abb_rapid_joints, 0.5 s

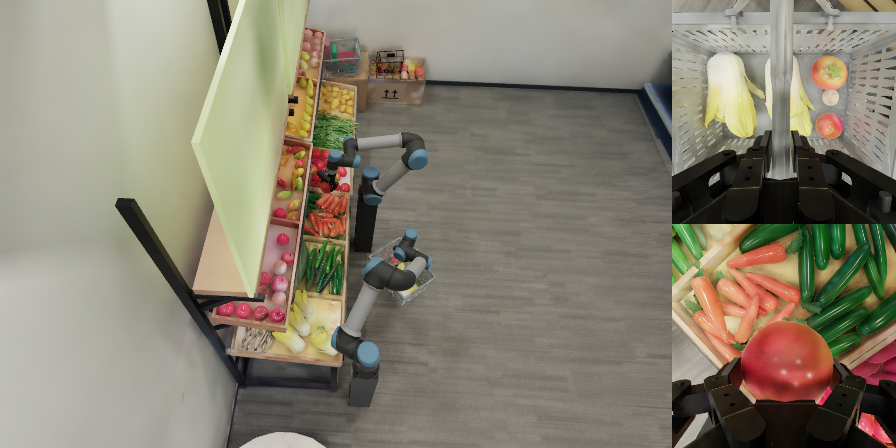R joints -174 -124 130 -106 -90 -45, 279 -436 563, 17 2 -98, 77 -63 12, 73. L joints 61 -41 78 -127 -90 203, -238 -105 276, 0 0 -100, 61 -79 0, 17. Camera 146 1296 2679, 2 -56 -83, -100 -5 1
T_ROB_R: MoveAbsJ [-174.0,-123.9,130.0,-106.1,-89.8,-45.2], vmax, fine, tool0;
T_ROB_R: g_MoveTo 72.6;
T_ROB_L: MoveAbsJ [61.2,-41.3,78.1,-126.7,-90.0,203.4], vmax, fine, tool0;
T_ROB_L: g_MoveTo 17.3;

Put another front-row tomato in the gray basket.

T_ROB_R: MoveAbsJ [-149.7,-102.5,137.8,-137.1,-83.9,-45.1], vmax, fine, tool0;
T_ROB_R: g_MoveTo 33.0;
T_ROB_L: g_MoveTo 0.3;
